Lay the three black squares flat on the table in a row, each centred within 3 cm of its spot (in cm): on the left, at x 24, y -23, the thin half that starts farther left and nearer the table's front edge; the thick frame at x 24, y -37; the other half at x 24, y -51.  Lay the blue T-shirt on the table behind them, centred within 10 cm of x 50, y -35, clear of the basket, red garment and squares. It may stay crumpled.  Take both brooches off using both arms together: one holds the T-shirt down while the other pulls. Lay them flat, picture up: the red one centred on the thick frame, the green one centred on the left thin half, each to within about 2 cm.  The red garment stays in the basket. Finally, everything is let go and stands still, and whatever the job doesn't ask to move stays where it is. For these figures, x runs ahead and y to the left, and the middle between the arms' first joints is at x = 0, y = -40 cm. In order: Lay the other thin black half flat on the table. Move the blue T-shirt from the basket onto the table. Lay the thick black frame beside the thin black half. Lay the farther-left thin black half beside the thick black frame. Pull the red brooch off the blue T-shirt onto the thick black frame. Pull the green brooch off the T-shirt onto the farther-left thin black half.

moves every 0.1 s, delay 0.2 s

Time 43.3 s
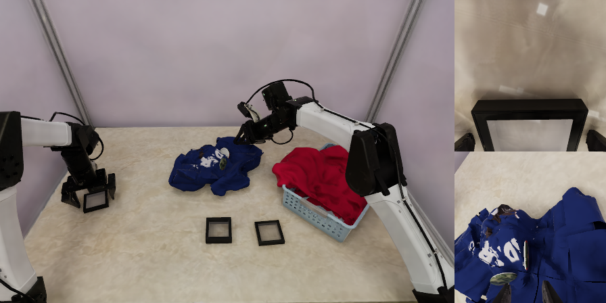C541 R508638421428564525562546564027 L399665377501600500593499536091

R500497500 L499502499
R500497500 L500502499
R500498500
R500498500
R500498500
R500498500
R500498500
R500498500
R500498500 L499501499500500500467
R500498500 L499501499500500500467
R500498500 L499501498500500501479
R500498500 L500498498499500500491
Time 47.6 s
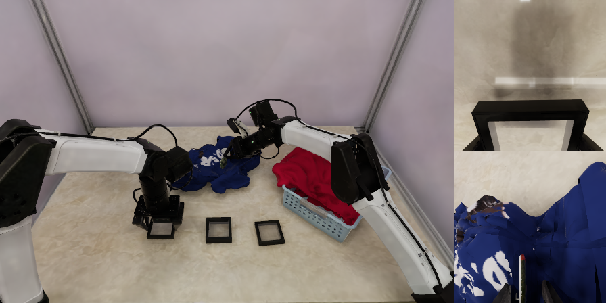C541 R500654422427564524562547563027 L455660351499600499600501503068

R500494501 L510505498
R500495500 L509505497
R500497500 L509504497
R500497499 L509502497
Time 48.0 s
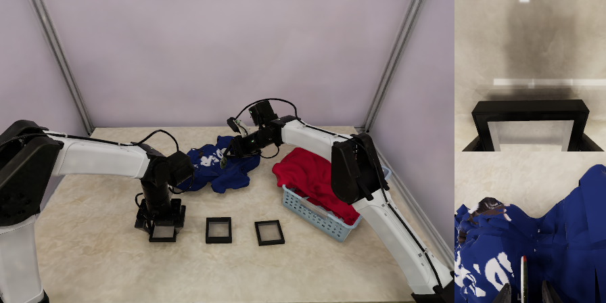C541 R500653422427564524562547564027 L456663351499600499600501504068

R500498499 L508499497
R500498499 L508497497
R500498500 L507496496
R500498499 L506496496
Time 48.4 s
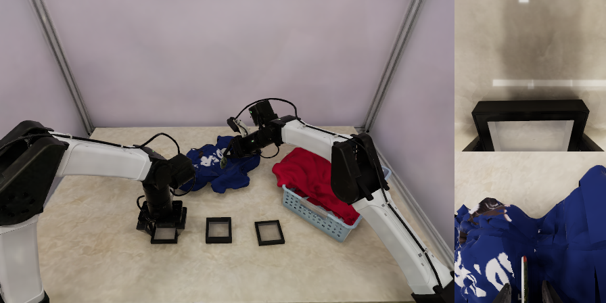C541 R500653422427564524562547564027 L457664351500600500600500504068

R500498499 L506496496
R500498499 L505496497
R500498500 L504496498
R500498499 L503496500
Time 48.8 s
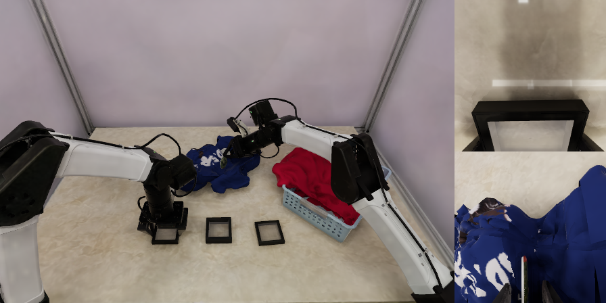C541 R500653422427564524562547564027 L458664350500600500600500503068

R500498499 L502496501
R500498499 L502496502
L502496502
L502496502
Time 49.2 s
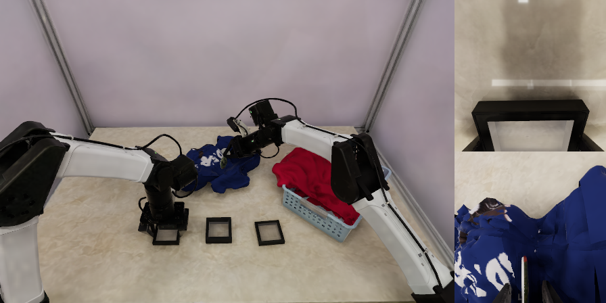C541 R500652422427564524562547564027 L458664350500600500600500504068

L502496502
R501502499 L502497502
R500502500 L502497502
R500501500 L501498501
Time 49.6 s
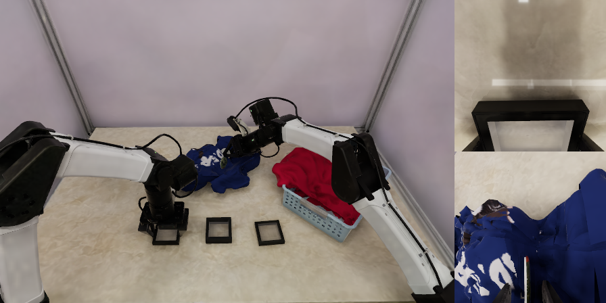C541 R500652422427563524562547564027 L458664350500600500600500504068

L501498501
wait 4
R500500500500500500473 L500499500500500499515
R500500500500500500473 L500499500500500499515
R500500501500500500486 L500499500500500499512
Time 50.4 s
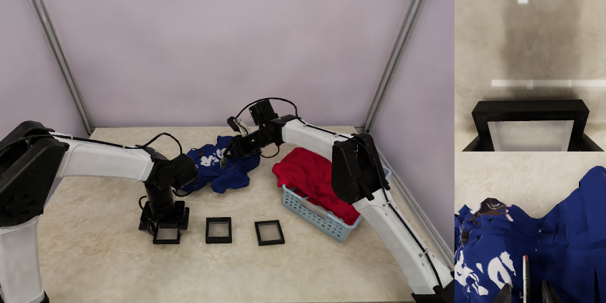C541 R500652422427564524562547563014 L459664351500600500600500504070

R501501501500500500494
R501501501500500500494
R501502502500500500494
R501502502 L500485501
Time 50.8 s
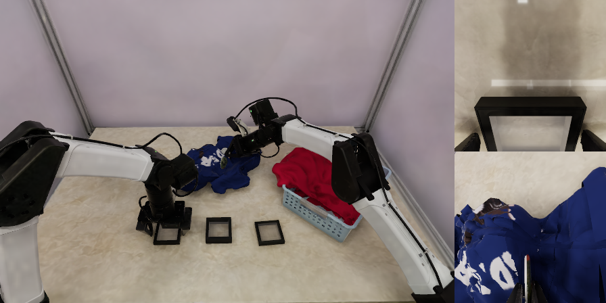C541 R500652421427564524561547564007 L459664350500600500600500504082

R500501501 L500470500
R500502502 L500457500
R500503502 L499464500
R500503502 L497466502
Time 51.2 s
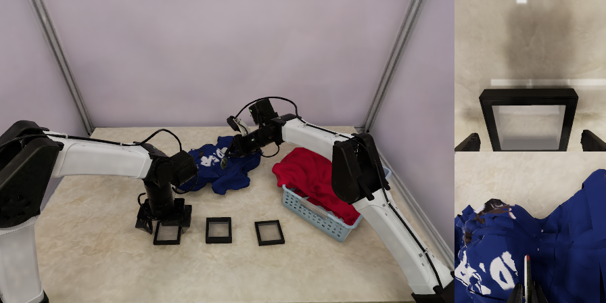C541 R500651421427564524561547564007 L460657351502600502600498504082

R500504501 L496469504497500504500
R501506501 L497464509497500504500
R501506501 L499467520501506502500
R501506501 L497477526504511501500
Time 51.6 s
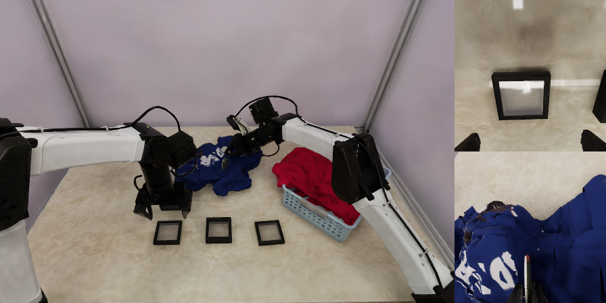C541 R500650422426563524561547564007 L462643354505600505600495504082

R501506501 L494494520502511503500
R501506500 L498503527504513502500
R500506500 L502507535506514502500
R500505500 L504508539507514501500
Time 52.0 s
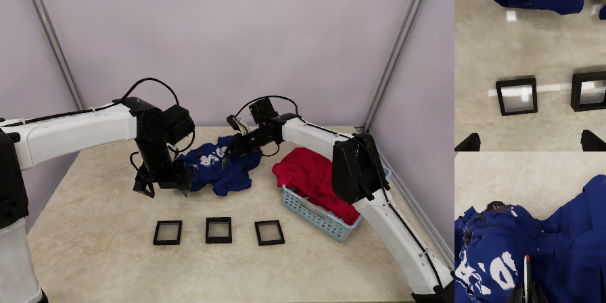C541 R500651422426563524561547564007 L462634360508599509600492496082

R500505500 L507509547510514499500
R500504499 L509509551511515498500
R500503499 L510509552512515498500
R500502498 L512509556512515497500
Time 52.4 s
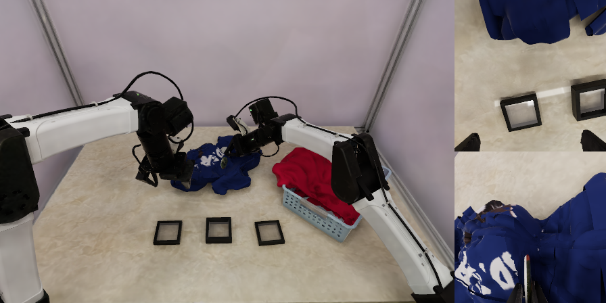C541 R499651422426563524561547564007 L463634370512598515598490483082

R501502499 L513509556513516497500
R501502499 L513508554512515497500
R501502499 L514509555512516496500
R500502498 L515508555512516495500
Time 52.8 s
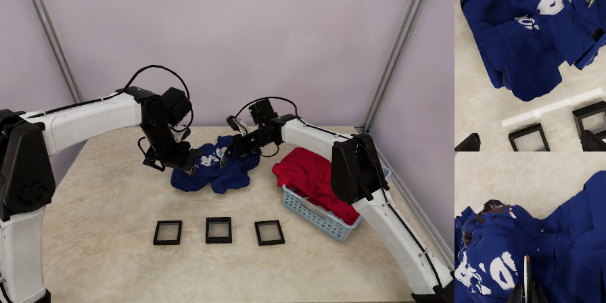C541 R499651422426563524561547564007 L465634385517595524595490470082

R500502498 L515509553512516495500
R500502499 L516511553513516495500
R501502499 L518513554513517494500
R501502499 L518513549512516495500
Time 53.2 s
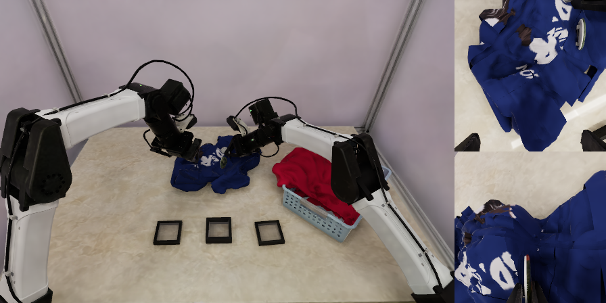C541 R499651422426563524561547564007 L468634398525592531590490457082

R501502499 L519524544509512496500
L520535538506508497500
L521541533504505498500
L518537527502503498500
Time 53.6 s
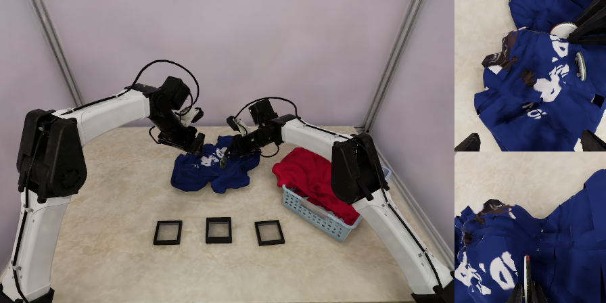C541 R499652422426563524561547564007 L471637410532588535584491446082

L515534521502502498500
L513528517503502498500
L512526516504502498500
L511527515503502498500
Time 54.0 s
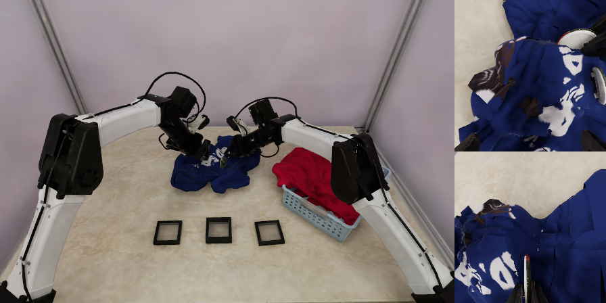C541 R499652422426563524561547564007 L474646414532588534583491446082

L509530513
L507530511
L507528510
L507526509
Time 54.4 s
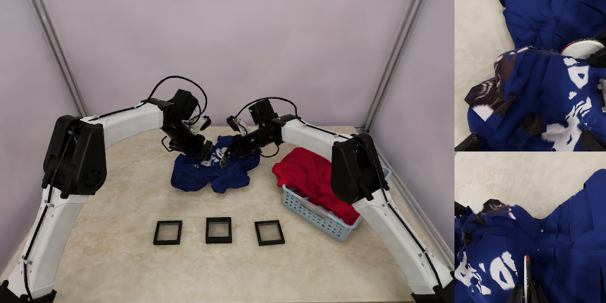C541 R499652422426563524561547564007 L475649417533587536583491445082

L507526509
L507527508
L506525507
L506523506
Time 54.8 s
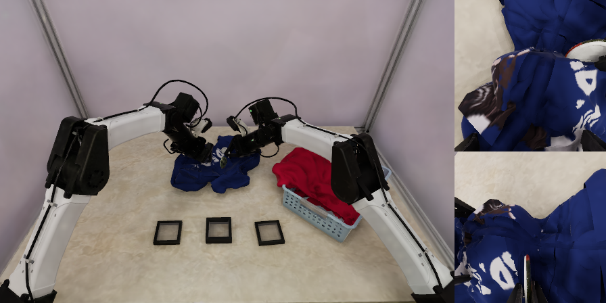C541 R499652422426563524561547564007 L476652418533587536583491445082

L505520505
L505520506
L505520506
L505520506
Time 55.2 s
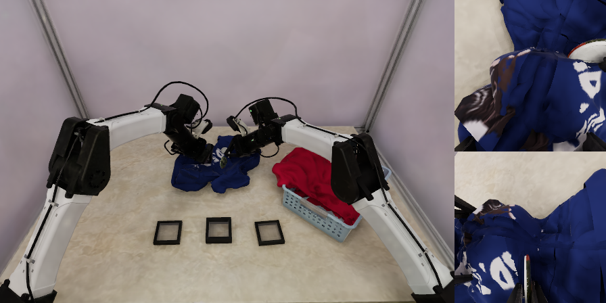C541 R499652422426563524561547564007 L476652418533587536583491445082

L505518505
L503512503
L501509500
L500508499
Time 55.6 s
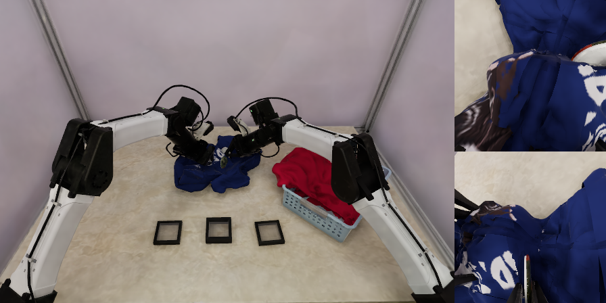C541 R500652422426563524561547564007 L477655420535586537582491444082

L499507498
L497506497498499502500
L496506496498499502500
L496505496498499503500
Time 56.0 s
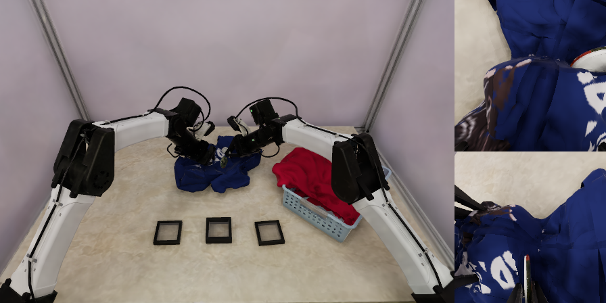C541 R500652422426563524561547564007 L478656421536585538582490443082

L496505496498499502500
L496505496498499502500
L496505496498499502500
L496505496498499502500
L496505496498499502500
L496505496498499502460
L496505496498499502460
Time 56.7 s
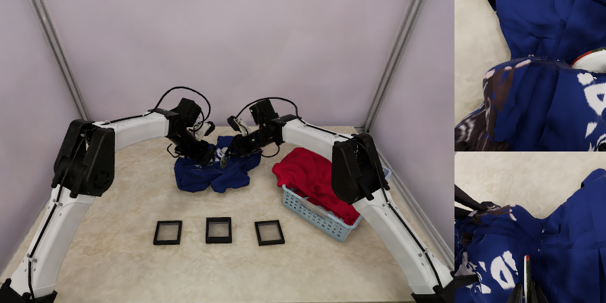C541 R500652422426563524561547564007 L478656421536585538582490443082

L494505496497499503460
R502503497 L492509491494499503460
R502504498498501498494 L493509491494499503461
R502504498498501498494 L492509491494500503463
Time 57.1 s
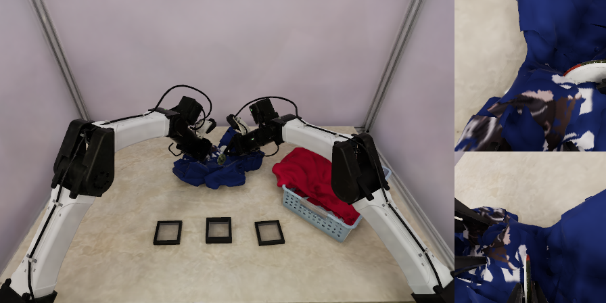C541 R499650422425561524559547565007 L480654422537583541582492443038

R502504498498501498494 L492509491494500503463
R502504499 L492510491494500503463
R508495501 L493508491494500503490
R514486503 L493506491494500503490
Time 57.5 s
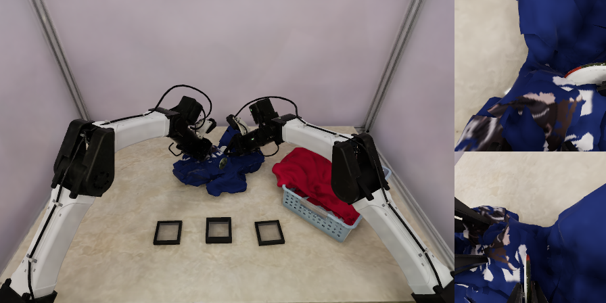C541 R499650422425561524559547565007 L480654422537583541582492443038

R519479505 L493506491494500503490
R520473507 L492506491494500503490
R521469511503501500494 L492507492494500503490
R520469513504502501494 L492507492494500503490
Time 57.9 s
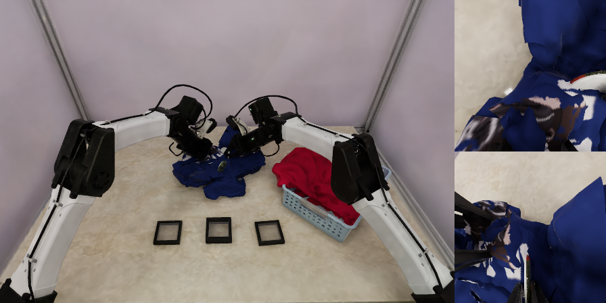C541 R499650419426564520560549564007 L480653422537584541582492443037

R520466516505502502494 L490507493495499503490
R514465515507501504494 L491507494495499502490
R511462515508501504494 L491507494495499502490
R509462515509500505494 L491506495495499502490
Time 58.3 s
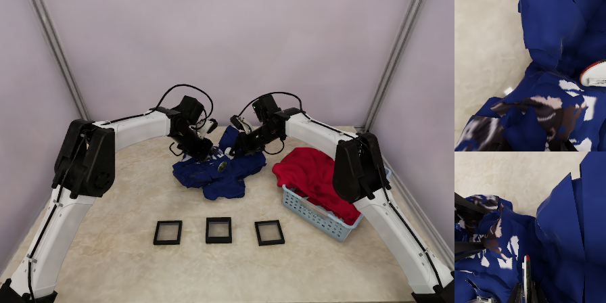C541 R504649420429568518563549561007 L481653421537584540581492442037

R508459516509500505494 L492506495496499502490
R509457517510500505494 L493506496496499502490
R509458519510501506494 L495506498
R505463520511501507494 L496505498
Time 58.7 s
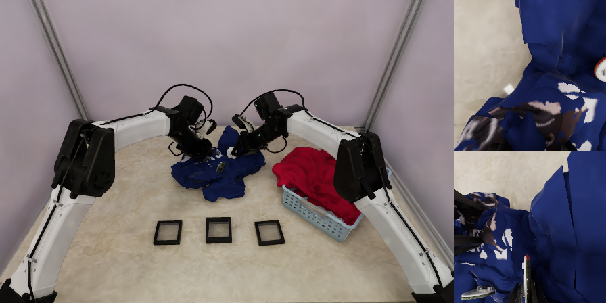C541 R507647419431570517564549560007 L479654420536585538582491443037

R500463520512500508494 L498505499
R497462519513499508494 L499505499
R495461519514499508494 L499505499
R495461520514499509494 L499504500
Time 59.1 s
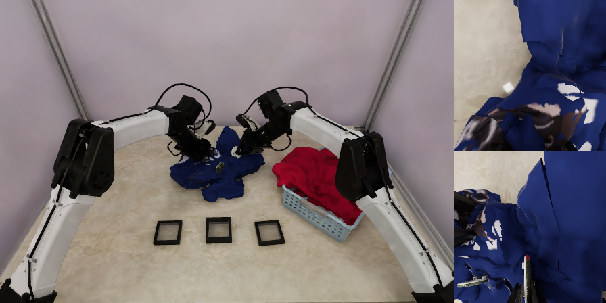C541 R509648419432572516565549558007 L479654420535586537582491444037

R495460521514499509494 L499505500
R495461521514500509494 L499505500
R494463519513499509494 L499505500
R494474513510499507494 L499504500
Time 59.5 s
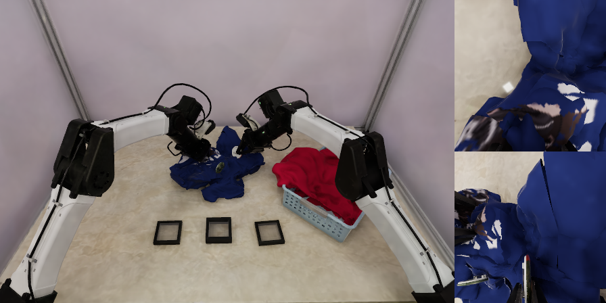C541 R509645421431570519565548559007 L479654420535586537582491444037

R493480507507499505494 L499505500
R493484504505499504494 L499504500
R495489501503499503494 L499504500
R497495500 L499505500
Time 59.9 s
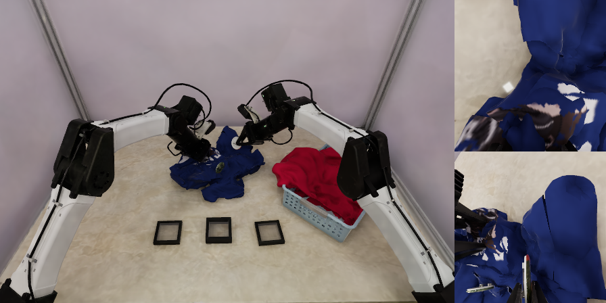C541 R509640424428565524562547563007 L479654419535586537582491444037

R499501499 L499505500
R500506498 L499504500
R501507498 L499504500
R501507498 L499504500
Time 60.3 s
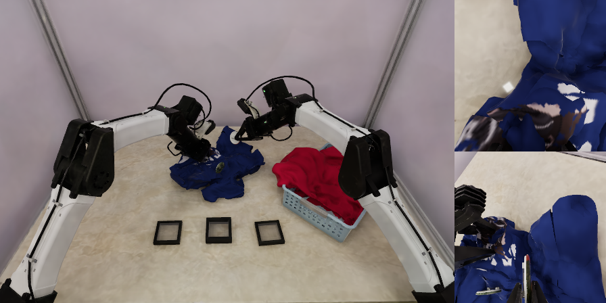C541 R508637425426562525561546565007 L479654419535586537582491444037

R501507498 L499504500
R501507498 L499504500
R501505499 L499504500
R501502500 L499504500
L499504500
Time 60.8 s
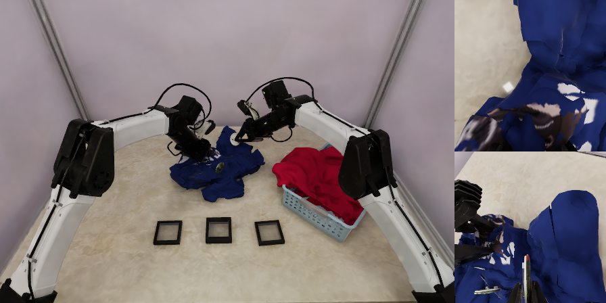C541 R508638424426563524561547564007 L479654419535586537582491444037

L499504500
L499504500500500500540
L499504500500500500540
L499504500500500500539
L505498504503501498506
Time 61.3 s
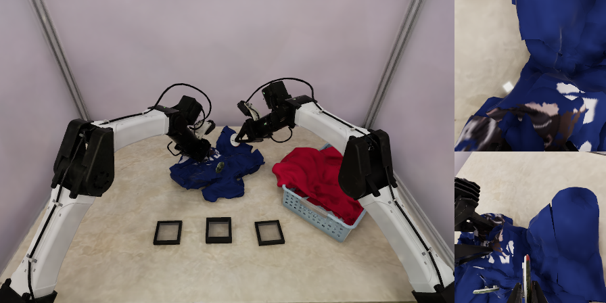C541 R508638424426563524561547564007 L477656418533588535583491445072

L511491507506502497500
L512487509507502496500
L512487510507502496500
L511487510507502496500
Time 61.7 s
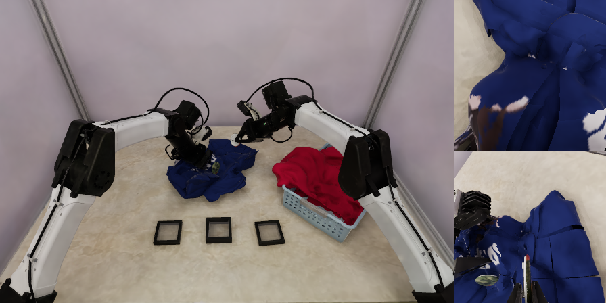C541 R508638424426563524561547564007 L475659416531590531583490446078

R501499489506496496494 L509475509507501496500
R502499477512491493494 L507464507506501496500
R503497468518487490494 L505453505505501497500
R498485468526484491494 L504442503505501497500
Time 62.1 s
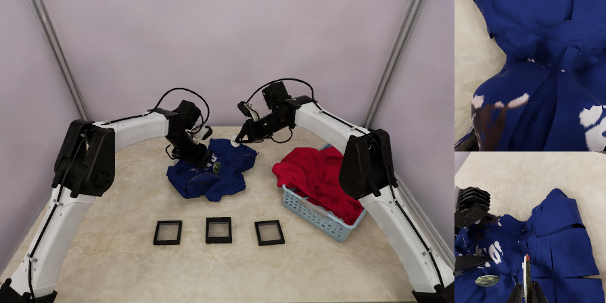C541 R510642421428567521562546564007 L475658417531589532583491445078

R493480471531482492494 L499432498506501496500
R494486472531482491494 L493430491506501496500
R495493483524487493494 L493438490505501497500
R497498486522488493494 L489432486506501496500
